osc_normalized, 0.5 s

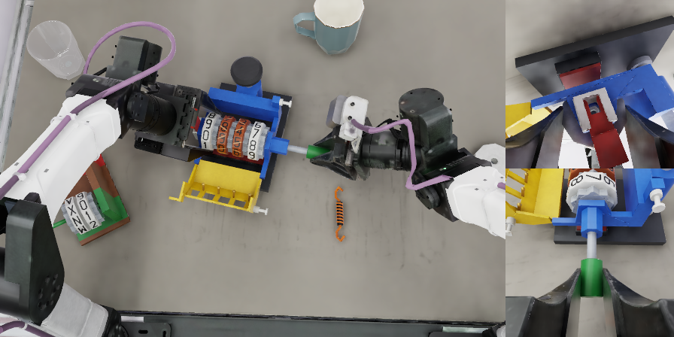R 304 -32 84, 20 92 -34, 98 -21 1, 22. L 344 152 79, 22 -32 -92, 93 -23 30, 62. Camera 14 6 891, 31 8 -95, 3 -100 -7

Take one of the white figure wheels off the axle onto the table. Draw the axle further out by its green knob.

[-0.014, -0.059, 0.002, 0.000, 0.000, 0.000, 0.61, -0.008, 0.000, -0.012, 0.009, 0.015, 0.000, -0.13]
